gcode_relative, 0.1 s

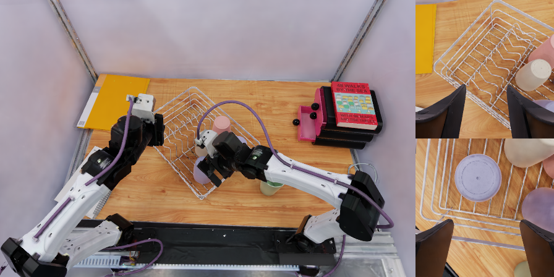R 217 -11 151, 40 50 -77, 81 -59 4, 80. L 292 187 294, 91 -19 -36, -20 -98 0, 46. Camera -167 9 974, 52 2 -86, 1 -100 -1

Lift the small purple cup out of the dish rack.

T1 G91 G1 X1.3 Y3.0 Z1.2 A0.7 B-0.3 C0.1 S81.2
T2 G91 G1 X0.0 Y0.0 Z0.0 A0.0 B0.0 C0.0 S45.9
